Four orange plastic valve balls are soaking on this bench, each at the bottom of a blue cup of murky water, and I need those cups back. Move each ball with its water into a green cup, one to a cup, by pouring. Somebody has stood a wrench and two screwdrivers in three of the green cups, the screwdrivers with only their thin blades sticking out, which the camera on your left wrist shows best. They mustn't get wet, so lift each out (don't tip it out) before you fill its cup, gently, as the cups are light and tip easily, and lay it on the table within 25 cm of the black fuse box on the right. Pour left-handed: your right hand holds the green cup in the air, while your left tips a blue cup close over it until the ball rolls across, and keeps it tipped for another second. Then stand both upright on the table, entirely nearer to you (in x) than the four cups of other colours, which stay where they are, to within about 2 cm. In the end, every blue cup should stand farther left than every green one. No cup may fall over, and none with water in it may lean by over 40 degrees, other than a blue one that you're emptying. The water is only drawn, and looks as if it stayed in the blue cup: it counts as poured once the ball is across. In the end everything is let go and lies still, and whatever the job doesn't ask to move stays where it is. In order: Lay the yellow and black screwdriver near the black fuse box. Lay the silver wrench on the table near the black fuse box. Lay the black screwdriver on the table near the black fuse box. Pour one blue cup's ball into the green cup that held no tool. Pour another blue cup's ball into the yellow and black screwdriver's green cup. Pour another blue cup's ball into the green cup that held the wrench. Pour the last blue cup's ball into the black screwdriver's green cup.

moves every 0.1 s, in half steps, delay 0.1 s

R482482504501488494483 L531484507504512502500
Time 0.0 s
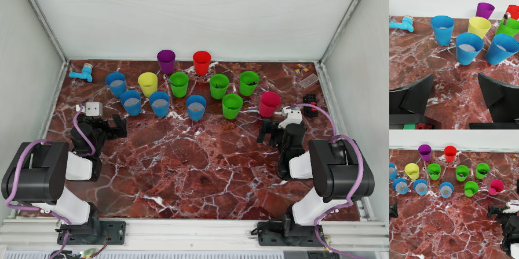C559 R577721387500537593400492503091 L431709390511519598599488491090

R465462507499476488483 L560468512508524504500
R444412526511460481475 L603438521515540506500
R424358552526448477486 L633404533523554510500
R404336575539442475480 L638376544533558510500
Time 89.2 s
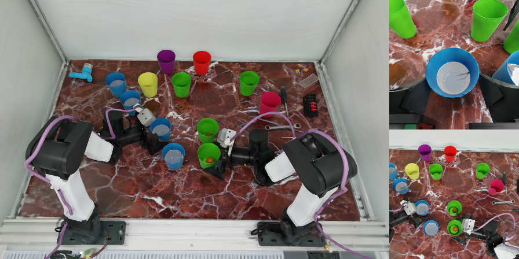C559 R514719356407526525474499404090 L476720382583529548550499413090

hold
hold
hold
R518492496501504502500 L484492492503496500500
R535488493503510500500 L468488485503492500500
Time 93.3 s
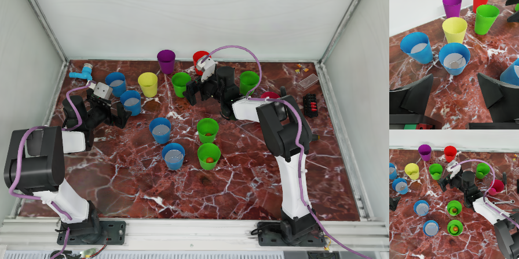C559 R501707426431526567430499429090 L438707402548528583587499450090

hold
hold
hold
R493512508 L506510511503500500500
R485526514 L510518523506500501500
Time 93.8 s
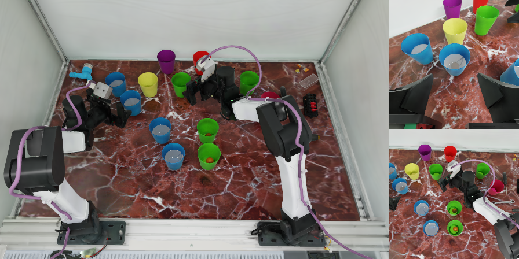C559 R501707426431526567430499429090 L438706402548527583587500450090

R474546525 L516540536
R465566533 L523550543
R459568532 L528544549503502500500
R457558533 L529534551
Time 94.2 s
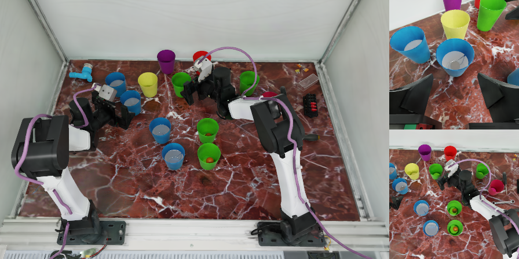C559 R498711430431525568430499429090 L439714405548528583587499450090

R461534531 L527514550
R463516531 L526504546
R473512521 L520498535
R480518513494500499500 L515494529
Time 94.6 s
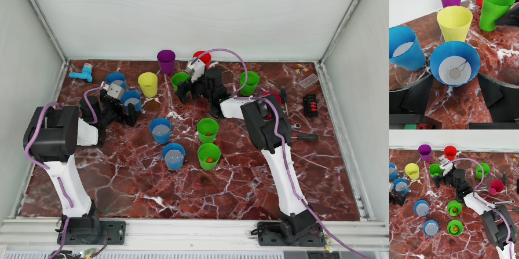C559 R492717436431524568430500429090 L444720412549528582586499449090

R490526503490500497495 L509494518501498502495
R495530497489500496495 L509496511500498500495
R497530492489500496494 L506498505500500500494
R498528491492500496494 L507502502497500500494
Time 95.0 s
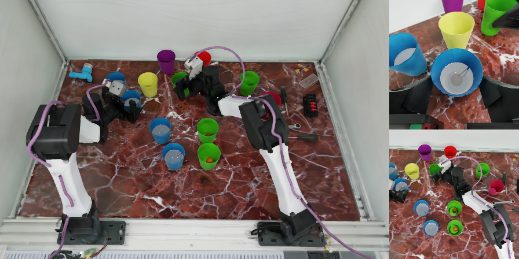C559 R490716438431523568430500429086 L444719415549527583586500450086

R497526492492500496495 L507502502498500501494
R497524492492500496494 L507502502498500501494
R498522494493500498494 L506502501498500501494
R499518496494500499494 L503504500497500500494
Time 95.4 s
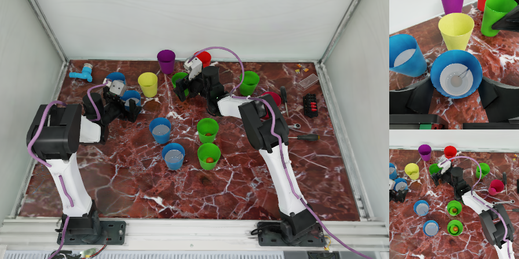C559 R490718438431525568430500429079 L445719415548526583586500450078

R500508497497500500494 L500506500497500500494
R500500500500500500494 L499504498497500500494
R500496500500500500494 L499506498497500500494
R501494502501500502494 L500506497497500500494
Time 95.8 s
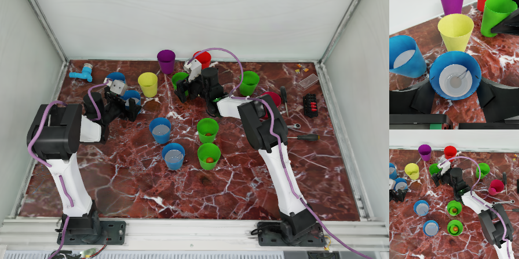C559 R490720437431527567430498429072 L445719416548526583586500450072

R500494500501500502494 L500506497497500500495
R498494501503500500494 L500506497497500500495
R500494503503500500495 L500506497497500500507
R501494502503500500495 L500506497
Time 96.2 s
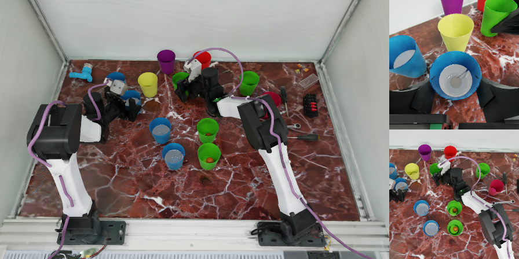C559 R490720437431527567430498429068 L445719416548526583586500450071

R498494501503500500507 L500506497
R498494501 L500504497
R501494502 L500504497
R501494502 L500504497
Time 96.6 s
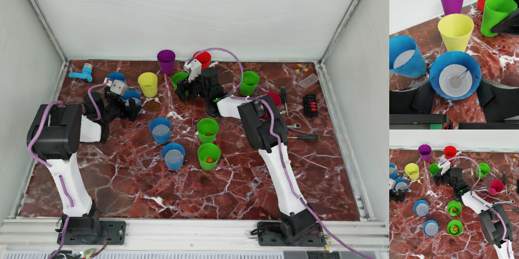C559 R490720437431527567430498429067 L445719416548526583586500450071

R500496500 L500504497
R500496500 L500504497
R500496500 L500504497
R500496500 L500504497
L500504497
L500504497
L500504497
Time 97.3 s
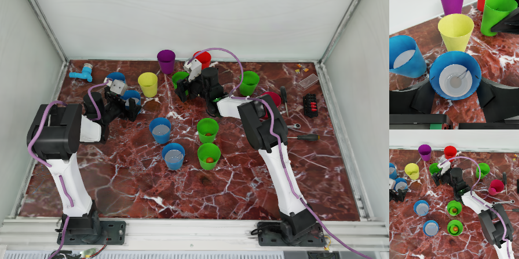C559 R490720437431526568430499429067 L445719416548526583586500450071

L500504497
L499504498
R499486493497498500500 L503496490494502499500
R500470487497496500500 L506488485490506500500
R501436466496486501500 L523466474487518500500
R503404445494478505500 L537442466489530499500
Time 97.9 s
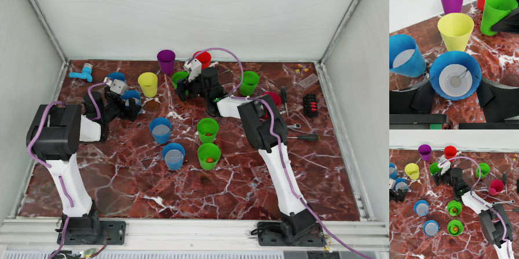C559 R490719437431526568430499429067 L445719416548528583586499450072

R505362415496468508500 L559414462496546498500
R508330400500460513500 L574388465506556498500
R516344381500456513500 L586366471518564496500
R521376367497454512500 L596356473526566497500
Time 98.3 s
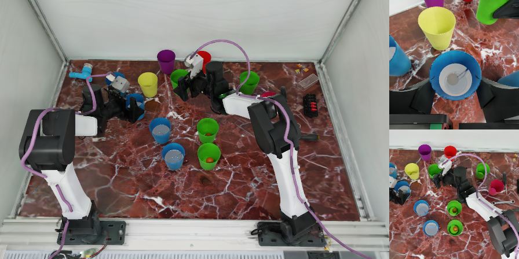C559 R489707428424526560437495422067 L450717409558539572580489441071

R530432350495456509500 L601366467528568496500
R535470340491456507500 L605380459526566495500
R536490332491456507500 L606390453523566494500
R534480332496456511500 L604392452523566494500
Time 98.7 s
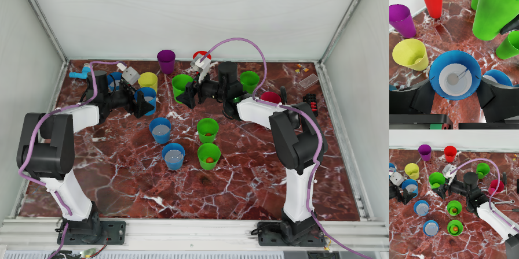C559 R493691404411522541456490411067 L465703404578537551559487420071

R533470335498456514500 L604384457527566492500
R533466337500458513500 L600380460528564491500
R525468363500464513500 L592390459530556489500
R523478386500470510500 L585408456530548489500
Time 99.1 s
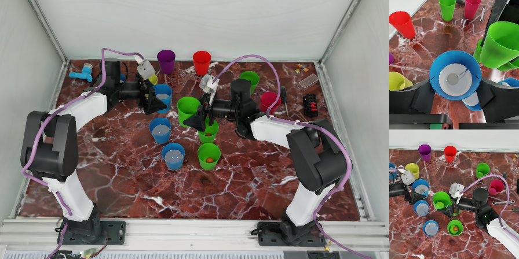C559 R498690379405518524474486404067 L480691399589534530535489407071

R515486428498480507500 L567438453525534490500
R510496451495486504500 L551450455523524490500
R506498472496490501500 L531448471523516490500
R506502478496492501500 L515450483523512490500
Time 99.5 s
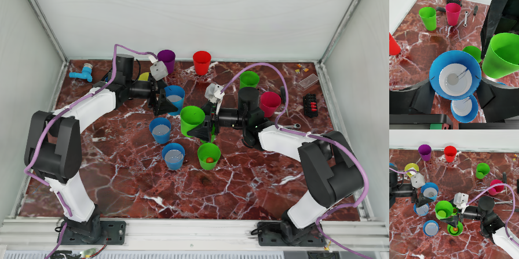C559 R500687370402515516482488402067 L490688393593534517522490403071

R505502481494494499500 L507448492524510489500
R506502482493496501500 L505450494524510489500
R505502484493496501500 L505452494523508490500
R505502484494496499500 L505452494523508490500
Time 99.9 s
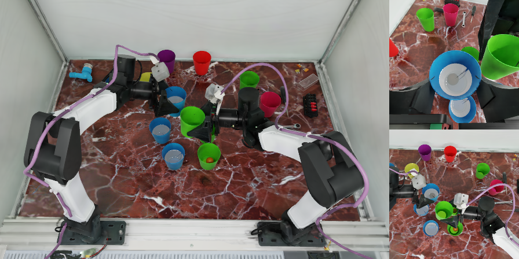C559 R500687369402514515483488402067 L491687392593533517521490403071

R505500486496496501500 L506454495523508490500
R503502490 L506462501521508491500
R503506495 L505480503515506493500
R503506498 L502496506508502497500
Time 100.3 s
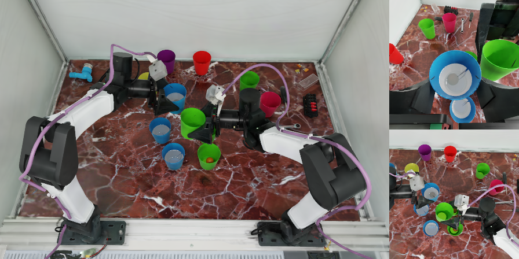C559 R500687367402514513485487402067 L491681390594528516518497402071

R501504502 L499504506
R501504502 L499506506
R501504502 L498506504
R501504502 L498508504
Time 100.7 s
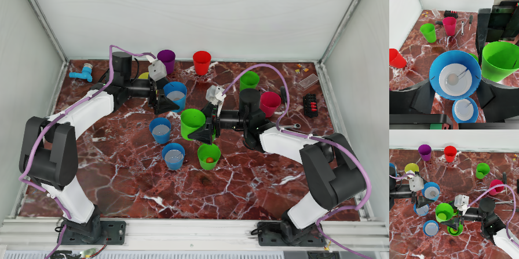C559 R500687367402514513485486402067 L492680391595526516517500401071

R501504502 L498508504
R501504502 L498508504
L500508503
L500508503
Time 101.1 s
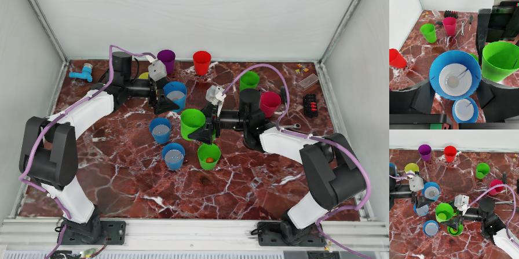C559 R500687367402514513485486402067 L492680391595526516517500401071

L500508503
L500508503
L496508498511500517500
L495508494522500531500
